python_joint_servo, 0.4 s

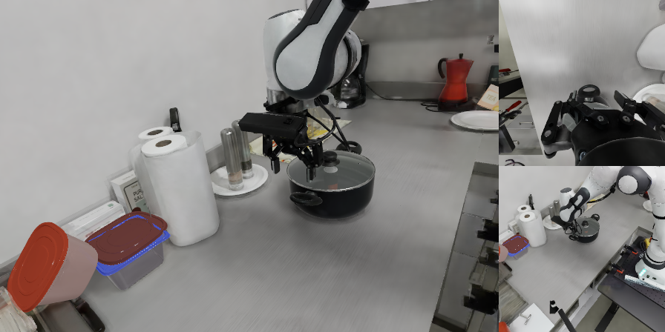R joints 23 29 -15 -118 11 146 91, 586 89 182, 1 2 -100, 100 -1 1, 87. Camera 258 596 529, 60 -66 -45, -78 -62 -13
arm.servo_j([0.408, 0.506, -0.263, -2.064, 0.199, 2.541, 1.589])
arm.gripper.move(0.087)

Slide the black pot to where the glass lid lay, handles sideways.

arm.servo_j([0.415, 0.532, -0.271, -2.045, 0.194, 2.536, 1.602])
arm.gripper.move(0.088)
